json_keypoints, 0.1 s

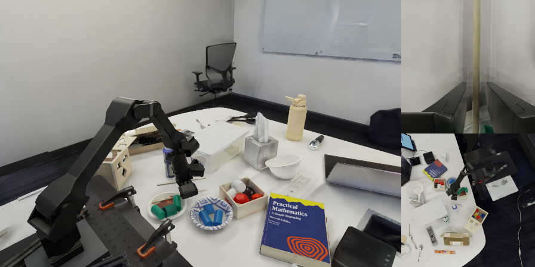R 438 84 25, 12 -7 -99, -47 -88 0, 15. Camera -28 -481 644, 63 64 -44, 70 -71 -3
{"arm": {"points": [423.4, 92.0, 143.9, 446.1, 98.9, 25.0, 429.7, 68.5, 25.1]}}

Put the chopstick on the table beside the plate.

{"arm": {"points": [423.7, 92.5, 144.3, 445.6, 97.6, 25.5, 431.7, 71.4, 25.5]}}
